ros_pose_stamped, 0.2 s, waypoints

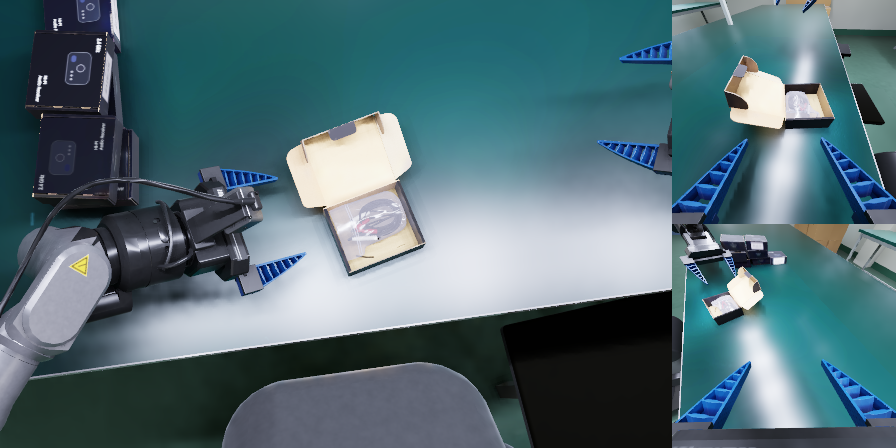R 430 -400 148, 38 67 -64, 91 -40 12, 100. L 363 20 57, 21 -84 -50, -97 -23 -1, 101. Camera 140 -20 1037, 21 -3 -98, -13 -99 0
right_pose: {position: {x: 0.4299, y: -0.4004, z: 0.1477}, orientation: {x: -0.744, y: -0.515, z: -0.383, w: 0.183}}
right_gripper: {position: 0.1005}
left_pose: {position: {x: 0.3627, y: 0.0198, z: 0.0575}, orientation: {x: 0.677, y: -0.540, z: 0.395, w: 0.306}}
left_gripper: {position: 0.1005}

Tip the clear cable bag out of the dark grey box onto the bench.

right_pose: {position: {x: 0.4298, y: -0.4007, z: 0.1476}, orientation: {x: -0.744, y: -0.515, z: -0.384, w: 0.183}}
right_gripper: {position: 0.1010}
left_pose: {position: {x: 0.3367, y: 0.0076, z: 0.0388}, orientation: {x: 0.628, y: -0.537, z: 0.427, w: 0.367}}
left_gripper: {position: 0.1010}
